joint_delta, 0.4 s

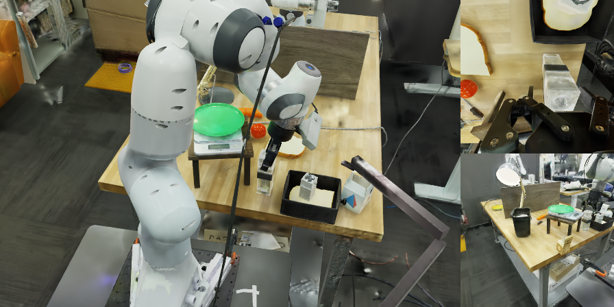R joints -51 11 22 -140 17 143 -129, 422 -183 128, 3 25 -97, -100 10 0, 80. Camera -565 -254 1017, 74 14 -66, 19 -98 0

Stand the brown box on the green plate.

R496413506495516423545499
